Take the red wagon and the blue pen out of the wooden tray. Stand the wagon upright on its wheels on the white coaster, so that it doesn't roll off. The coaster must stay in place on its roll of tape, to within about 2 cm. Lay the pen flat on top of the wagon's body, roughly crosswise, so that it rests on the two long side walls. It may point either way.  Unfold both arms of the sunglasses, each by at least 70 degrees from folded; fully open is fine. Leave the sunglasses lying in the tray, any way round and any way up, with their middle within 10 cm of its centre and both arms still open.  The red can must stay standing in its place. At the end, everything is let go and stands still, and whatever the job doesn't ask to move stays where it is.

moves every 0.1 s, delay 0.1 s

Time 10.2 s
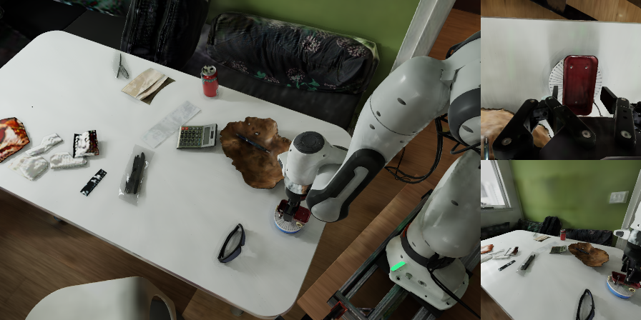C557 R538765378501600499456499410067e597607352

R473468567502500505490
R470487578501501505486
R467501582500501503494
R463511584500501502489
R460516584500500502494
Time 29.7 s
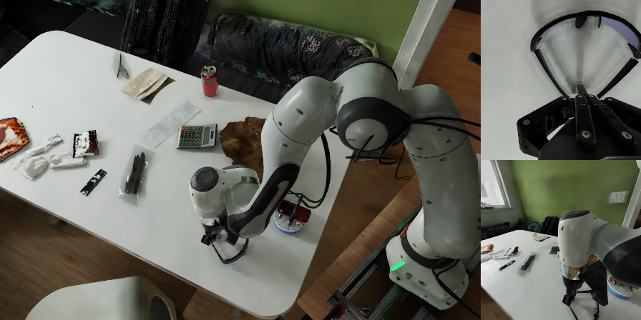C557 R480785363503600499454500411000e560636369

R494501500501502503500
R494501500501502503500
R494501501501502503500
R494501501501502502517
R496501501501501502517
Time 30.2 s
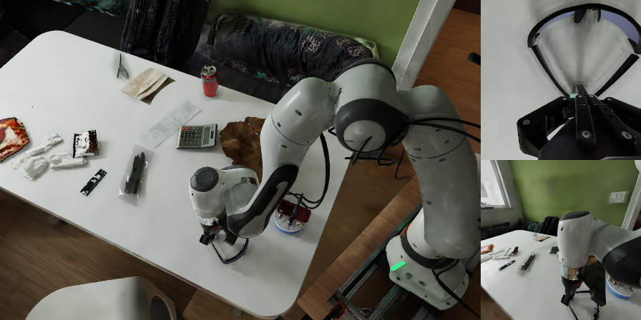C557 R478785363501600499454500411002e559636369

R496502501500501501532
R496503502500501501523
R495505502500501501532
R495505502500501501523
R495506502500501501526
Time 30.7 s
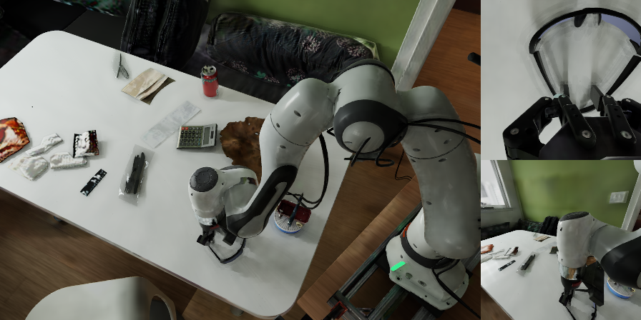C557 R477785363501600499453500412043e559637369

R495506502500500501517
R495505502500500501518
R495505502500500501509
R495505502500500501516
R495506502500500501508
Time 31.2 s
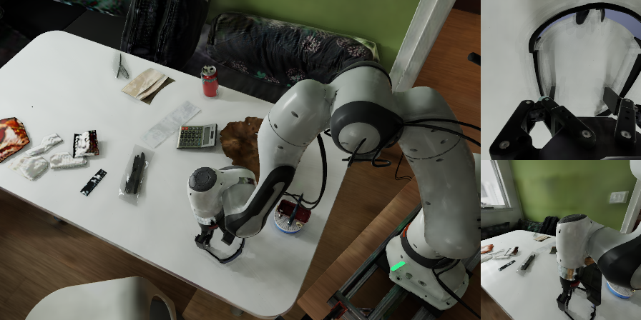C557 R476787364501600499453499412074e558639370

R496505502501500501514
R497504501501500501507
R496503501500500501505
R495501501
R489501505
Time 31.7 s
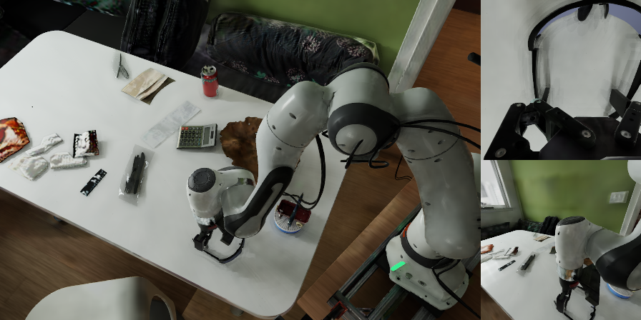C557 R475788365501600499453500412089e557640370

R485501507
R481501509
R481502511
R484502510
R486502509
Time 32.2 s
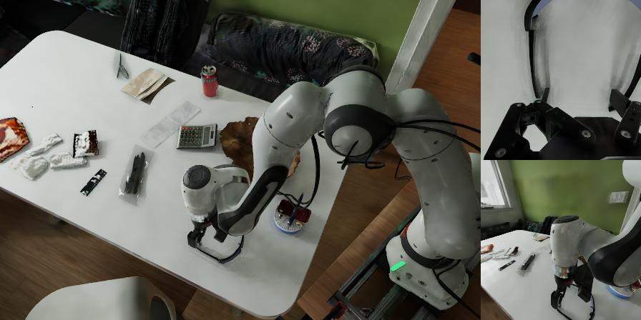C557 R470788367498600499452499412089e556642370

R492502505
R497502503
hold
R502501499499499497500
R502500499499499497500
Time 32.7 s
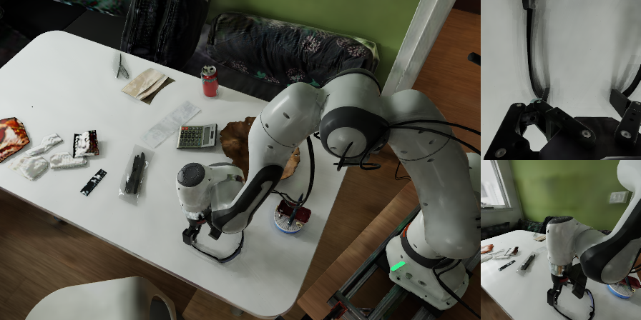C557 R466788369498600500452499412089e555644371

R502500499
R502500498
R501500498
R501500498
hold
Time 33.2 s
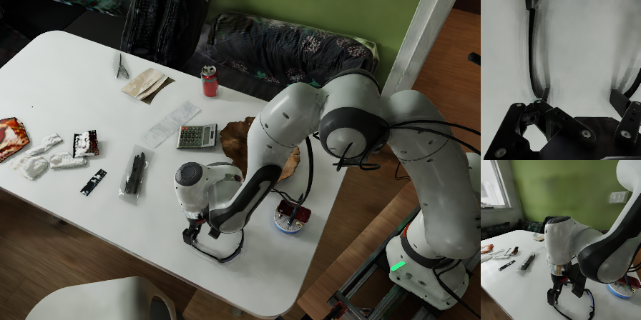C557 R467788369500600499453500412089e554645371

hold
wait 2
R499486500
R498473501
R502457499500494500500
R509444498501489500500
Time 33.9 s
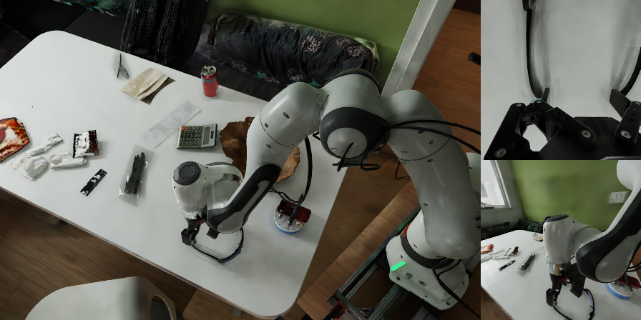C557 R466786368501600498453499412089e555643371

R522449492501474500487
R535461487501462500487
R547475482501453500481
R553484481502449500491
R554488481502447501482
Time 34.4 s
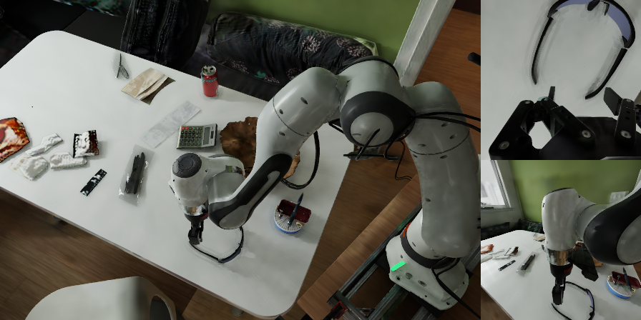C557 R470773363502600497490497401071e562634370

R552488481502447503491
R550487481502446504483
R549486481502446504491
R547486482502447504484
R545486482502449505492
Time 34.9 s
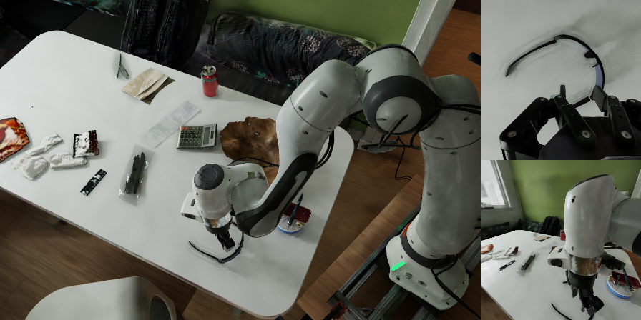C557 R486771353504600497555495416046e570627371

R538488487502458505490
R532489491503465505500
R522491498503478505500
R514492502503487505500
R508493505503494504500
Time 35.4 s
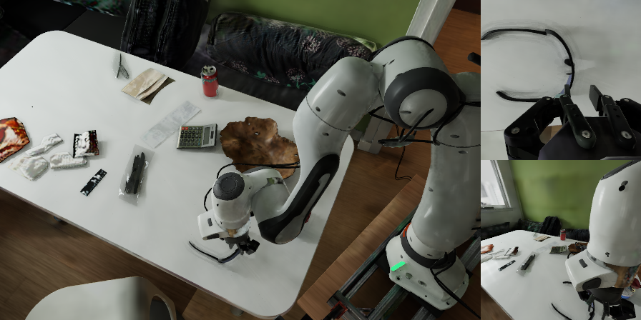C557 R497769347504600497586495449036e576622370

R505494505502497504500
R503494505502498504500
R503495505502498504500
R503495504502499504500
R503496503502499503500
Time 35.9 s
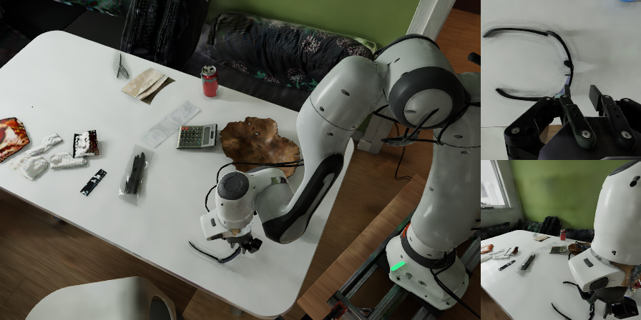C557 R498768347502600498588497452036e577621369

R502497501
hold
hold
R498501499
R498502499
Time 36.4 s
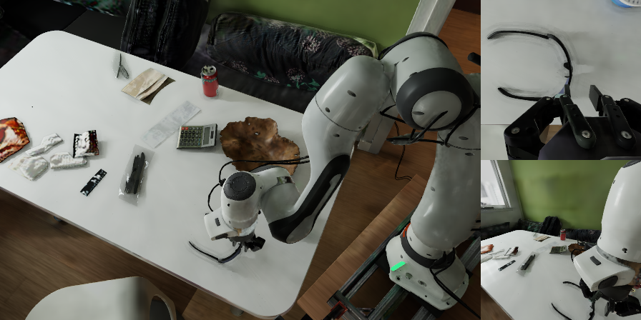C557 R499767348500600500589500454036e579619367

R498502499
R498502499
R498502499
R498502499
R498502499
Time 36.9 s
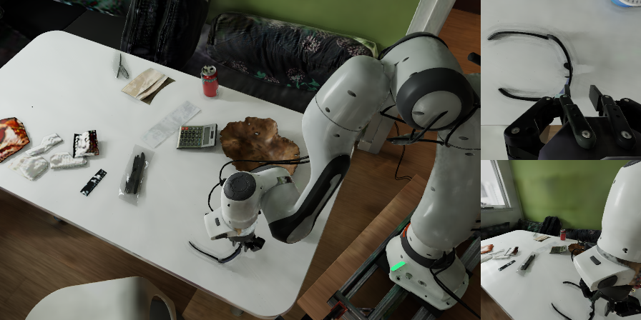C557 R499767348500600501588500453036e579619367

R498502499
R498502499
R498502499
R498501499
R498501500
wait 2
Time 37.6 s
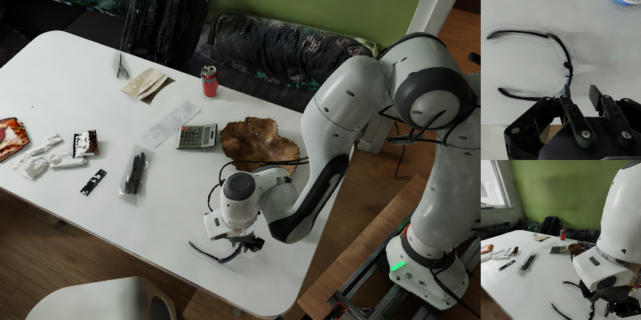C557 R499767348500600500588500453036e579619368

hold
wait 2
R501509507500499499500
R501519514500497499500
R501528515500497499495
R500533513499498500495
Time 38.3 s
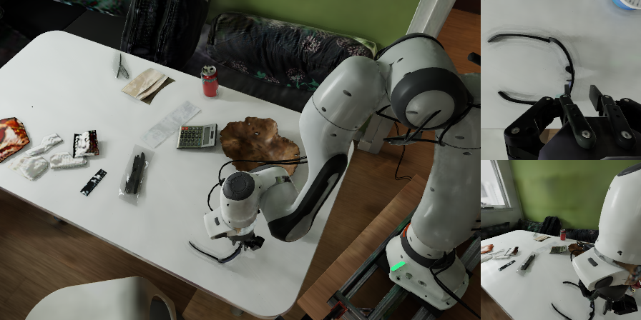C557 R499769351501600501589500454035e577621369

R499530506
R498524500
R497514497
R496506497
R496501498
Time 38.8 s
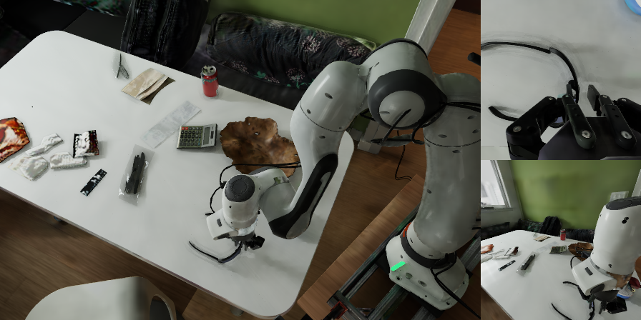C557 R500779353501600500590499456030e572626373

R497499499
R499500500500500500493
R500500500500500500493
R500500500500500500491
hold
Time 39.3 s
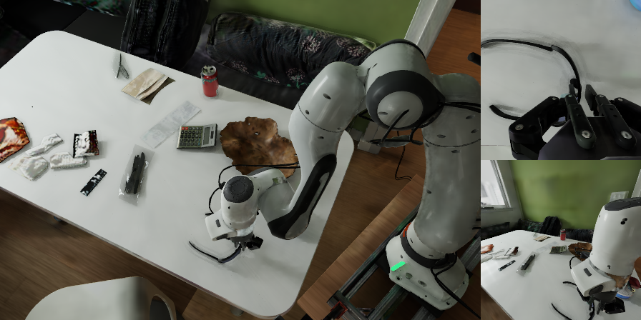C557 R499779353501600500590499456023e572627373

R500500500500500500477
R500500500500500500480
R500500500500500500484
R500499500500500500493
R500499500500500500495
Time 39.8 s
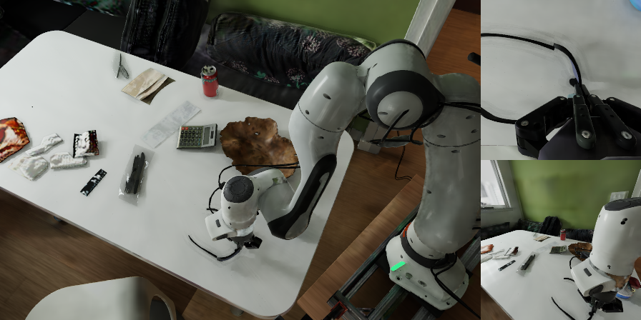C557 R499779353501600500590499456005e572627373

R500499500500500500495
R500499500500500500495
hold
R500485500
R500471500
R504449508500502500495
R511431519501502499495
R527440546502507498495
